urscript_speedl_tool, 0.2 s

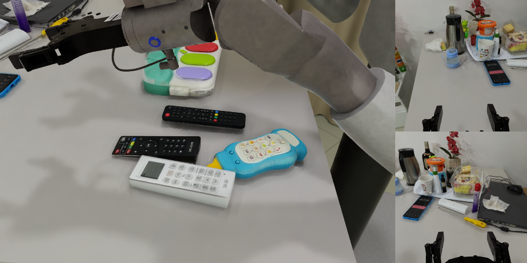R -167 208 879, -96 28 -7, -7 0 100, 70. L -201 210 420, -93 28 23, 24 1 97, 70. Camera 417, 0 64 77, 100 -1 0

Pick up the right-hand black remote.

speedl(in_tool([-0.021, -0.048, -0.016, 0.36, -0.16, -0.23]), a=5) # right
rq_move(44) # right
speedl(in_tool([0.000, 0.000, 0.000, 0.00, 0.00, 0.00]), a=5) # left
rq_move(0) # left
